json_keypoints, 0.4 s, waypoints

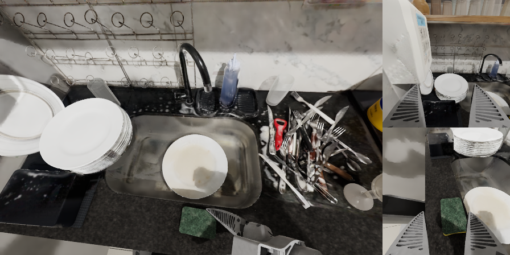R 369 -149 229, 11 68 -73, 98 -18 -2, 97. L 271 335 554, 93 0 -36, 1 -100 1, 119. Camera 406 -132 717, 49 9 -87, 9 -99 -6
{"right": {"points": [356.4, -230.0, 316.6, 311.9, -138.1, 230.7, 426.8, -159.4, 227.9]}, "left": {"points": [158.7, 334.4, 597.1, 271.4, 265.2, 555.2, 270.4, 404.2, 553.6]}}

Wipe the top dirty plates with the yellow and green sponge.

{"right": {"points": [385.7, -210.9, 311.4, 333.3, -126.5, 222.0, 450.7, -135.3, 222.4]}}
